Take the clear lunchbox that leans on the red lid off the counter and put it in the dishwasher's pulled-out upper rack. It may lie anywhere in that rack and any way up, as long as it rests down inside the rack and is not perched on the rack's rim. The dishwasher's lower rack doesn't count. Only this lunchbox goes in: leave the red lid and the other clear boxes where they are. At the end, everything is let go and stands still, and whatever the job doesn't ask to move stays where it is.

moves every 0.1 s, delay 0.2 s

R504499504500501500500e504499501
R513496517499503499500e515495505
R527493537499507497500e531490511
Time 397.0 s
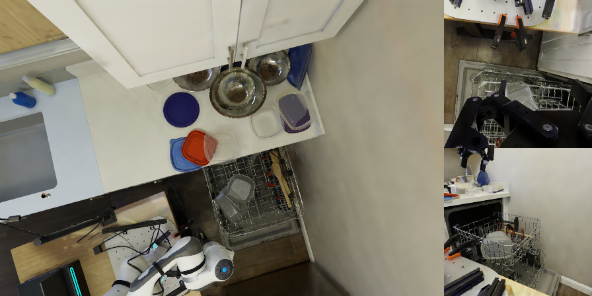C585 R483824171471596505459483590088e400720120

R542490562499512495500e550486520
R552490588499516495500e567485532
R556494611499519496500e581486546
R554501628500520497500e588492559
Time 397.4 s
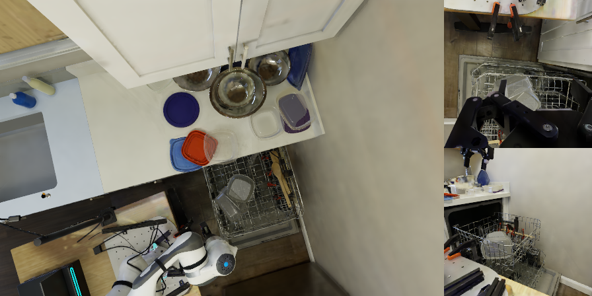C585 R491821183478597507467485593088e408718123

R539505598500515500500e569496550
R533512604501515501500e566503557
R528515610502517501500e561510560
R522516622504519500500e558517564
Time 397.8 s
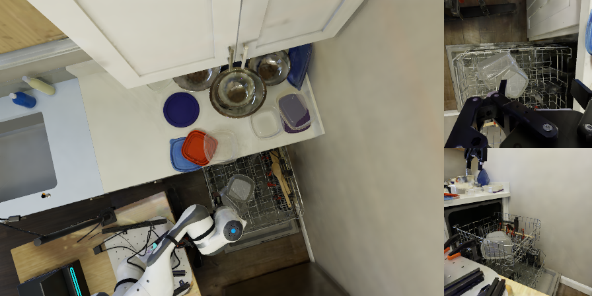C585 R503821214483598511481486597088e426716135

R512518621504518501500e552521564
R505519605504516503500e542522557
R503515575503512503500e529519543
R506508543502508502500e518513527
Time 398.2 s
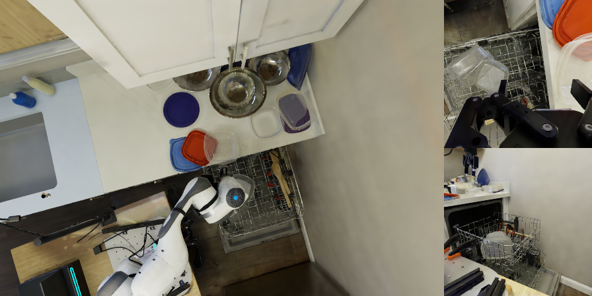C585 R505826247486598517497483598088e439720150

R509502521501505501500
R508497509501504501500
R506495505501503500500
R503495504
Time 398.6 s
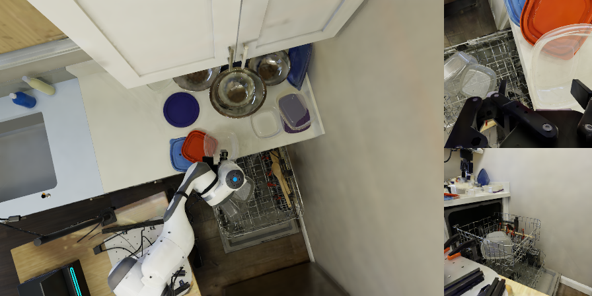C585 R506830257486597518503482598088e444723158

R501496504
R500497503
R500499502
hold
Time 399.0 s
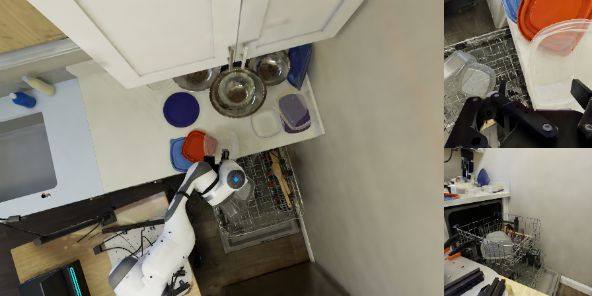C585 R507829258486597519504482598088e445723158

hold
hold
R499514501500498501487
R499527503500497501487
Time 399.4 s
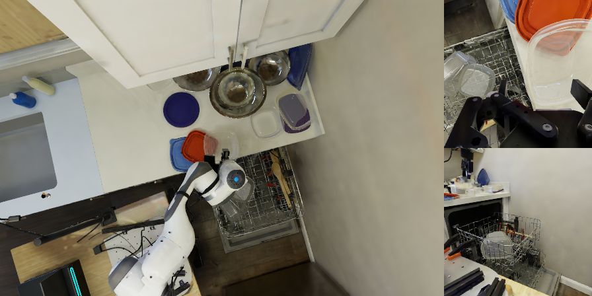C585 R507828258486597519505481598088e445723158

R499526503500497501490
R500530504500496500485
R501528503501495500486
R501525503501495500489
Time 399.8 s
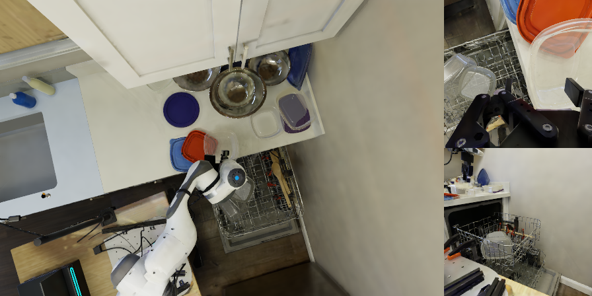C585 R506835258484597518505483598072e447725161

R501522503502495500500
R500517503502495500500
R500513503502496499492
R500511503502496499492
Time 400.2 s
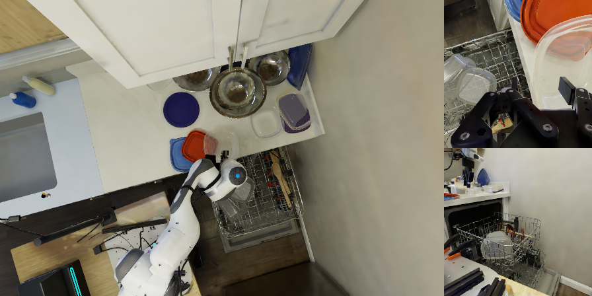C585 R506842259483597517503483599060e449727163

R500510503502496499495
R500510503502496499500
R500510502502496500500
R499510502502496500500
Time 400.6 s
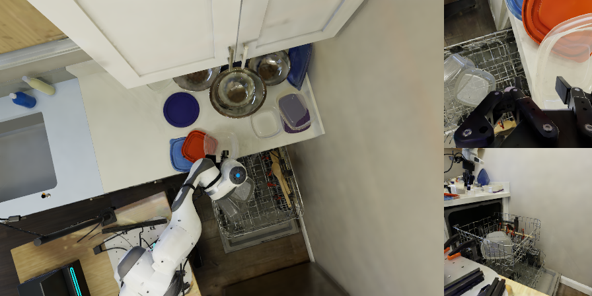C585 R506845259482597517502483599053e450728165

R500507502502496499460
R500504502502497499460
R500502502502497499460
R500500502502497499460
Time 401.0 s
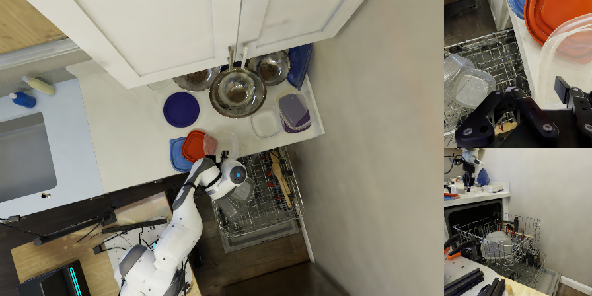C585 R506847259482597517502483599040e451729166

R500500502502497499469
R500500502502497499478
R500500501501497499481
R500501500501498500481
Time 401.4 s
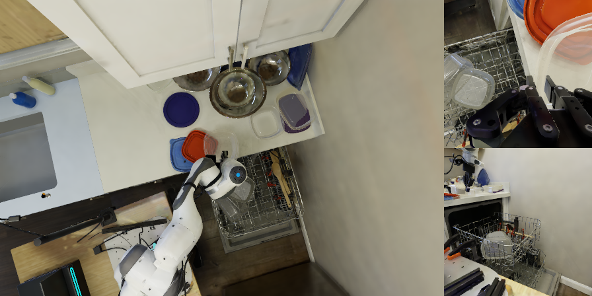C585 R506847260482597517500483598019e451729166

R501501498500499500481
R501501498
R501500498
hold
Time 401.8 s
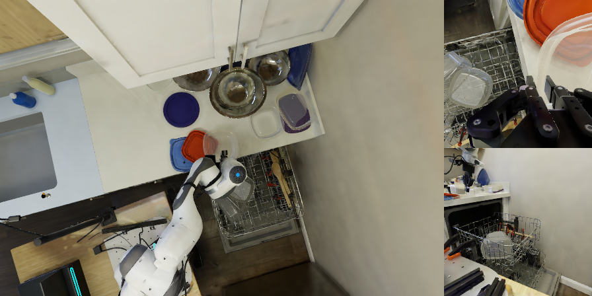C585 R506848260482597518499482598019e451729166

hold
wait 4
R503491496
R506482494
R514473482499502500490
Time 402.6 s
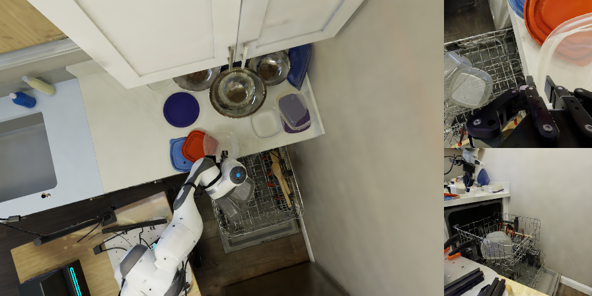C585 R506848260482597518499482598019e451729165

R520466471499505500490
R524466461497509501490
R525470455496512501490
R522476452495514501490
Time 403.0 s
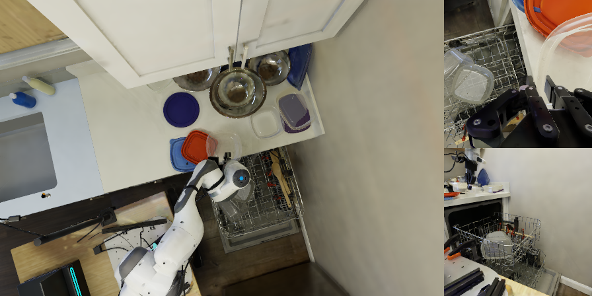C585 R512841256483597519503481598019e450727163

R512484463495511500490
R511489462494512500490
R512492461494514501490
R516493455494516501490
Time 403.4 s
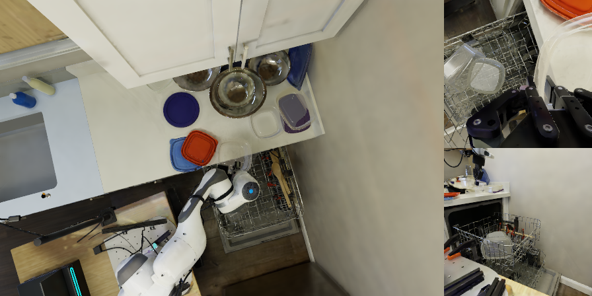C585 R520836246485597519513483598019e449725158

R513493461494514501490
R515495459494514501490
R515498459494515501490
R518500455494517500490
